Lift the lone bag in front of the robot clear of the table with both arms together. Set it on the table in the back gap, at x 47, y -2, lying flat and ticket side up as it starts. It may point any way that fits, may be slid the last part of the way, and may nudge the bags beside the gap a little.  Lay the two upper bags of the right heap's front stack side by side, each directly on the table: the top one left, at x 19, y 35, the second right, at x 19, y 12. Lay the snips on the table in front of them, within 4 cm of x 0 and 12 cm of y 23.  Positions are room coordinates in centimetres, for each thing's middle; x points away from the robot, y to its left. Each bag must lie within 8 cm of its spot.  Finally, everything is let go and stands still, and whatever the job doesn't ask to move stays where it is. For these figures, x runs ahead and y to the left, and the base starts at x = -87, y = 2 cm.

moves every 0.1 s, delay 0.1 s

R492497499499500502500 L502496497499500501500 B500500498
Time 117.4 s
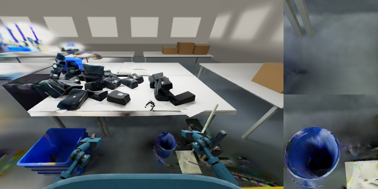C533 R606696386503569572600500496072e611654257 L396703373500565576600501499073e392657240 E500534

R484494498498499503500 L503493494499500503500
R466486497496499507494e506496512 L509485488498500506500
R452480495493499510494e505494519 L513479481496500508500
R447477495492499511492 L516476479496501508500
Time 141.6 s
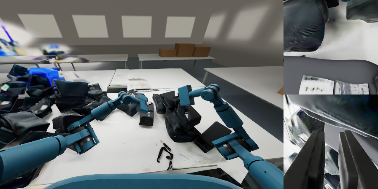C534 R571613406455568558512569428012e629613311 L526632398575559529508536407069e416605325 E500534

R550485482500488503500 L545473477498501487500e514502496
R554493480499489502500 L545472476498501487500e513502496
R555497479499488502500 L544474475499502488500
R553500479499488502500 L544473476499501487500
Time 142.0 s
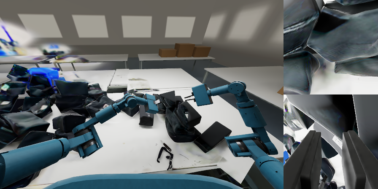C534 R592610397442567547524569431014e642610306 L545620389586544527513532406069e423607322 E500534

R551500480499490502500 L542475477499501487500
R536500486500493502505e514494494 L530483483499501491500e511500496
R523499492500496502500e506497498 L519489489499500495500e503496501
R510499497 L508495495
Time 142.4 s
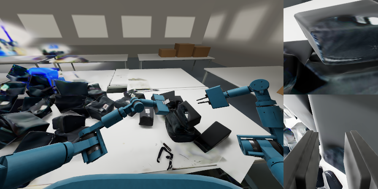C534 R608611391435565539530569434018e650607302 L558612381591532525516528406069e430609319 E500534

R503499500 L502499498
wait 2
B501496500
B502491500
B502487500
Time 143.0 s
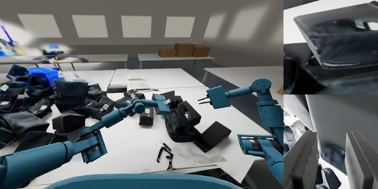C534 R609610391435565539530569434018e651607303 L559612381591532526517529406068e431608319 E500534

B503484500
B503482500
B503482500
B503486500
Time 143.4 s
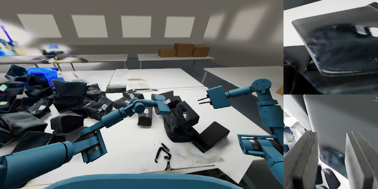C534 R612610390435565538530569434018e654606302 L562611380591532527518529406068e433608316 E500534

B502491500
hold
hold
hold
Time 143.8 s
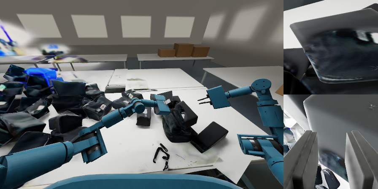C534 R613610390434565538531569435018e656607302 L563612379591532528518529406068e435608315 E500534

hold
R500505500499500499500 L501503500
R499509501498501498500 L502507499500501501500
R498519502496502497500 L504517498501501502500
R498528503495502496500 L505525498502500503500
R498533502494502495500 L506529497502500504500
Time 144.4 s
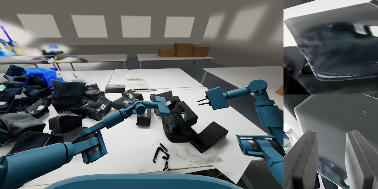C534 R613617391438570536532565431018e655608302 L564618379590534527517530406068e436609314 E500534

R497534502494503495500 L507530497501501504500
R496532501496502497500 L507529498
R495529499 L506526500
R497521499 L504520500
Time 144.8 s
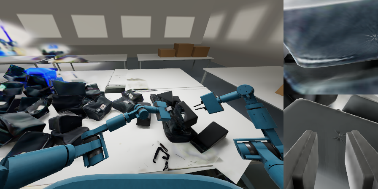C534 R611631391442574534533559427018e653611301 L567630378589537527515532407068e439611312 E500534

R498514499 L503513500
R499506499 L501506500
R499502499
hold
